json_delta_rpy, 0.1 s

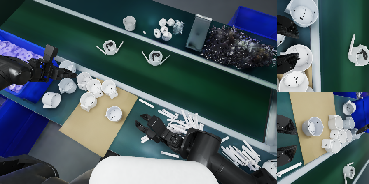R 277 70 152, 26 70 -67, 94 -35 0, 26. L 405 536 111, 47 -13 -87, -15 -99 7, 36. Camera 174 39 897, 30 11 -95, 34 -94 0

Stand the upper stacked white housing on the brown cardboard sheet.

{"left": {"position": {"x": 3.4, "y": 0.0, "z": -6.6}, "rotation": {"roll": 0.0, "pitch": -0.1, "yaw": 0.0}}}
